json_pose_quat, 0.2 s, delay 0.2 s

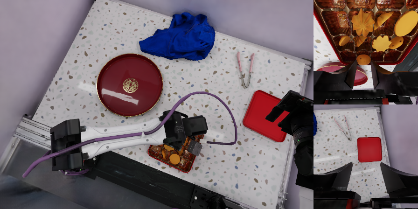R 364 -348 256, 74 -24 -63, -18 -97 15, 84. L 203 -13 72, 0 -9 -100, -100 8 0, 40. Camera 153 0 757, 20 8 -98, 35 -94 0
{"right": {"position": [0.364, -0.348, 0.256], "rotation": [0.107, 0.901, -0.053, 0.416], "gripper": 0.084}, "left": {"position": [0.203, -0.013, 0.072], "rotation": [0.033, 0.677, -0.735, 0.034], "gripper": 0.040}}

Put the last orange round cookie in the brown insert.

{"right": {"position": [0.393, -0.337, 0.157], "rotation": [0.056, 0.973, -0.054, 0.219], "gripper": 0.060}, "left": {"position": [0.203, -0.015, 0.090], "rotation": [0.073, 0.673, -0.732, 0.073], "gripper": 0.055}}
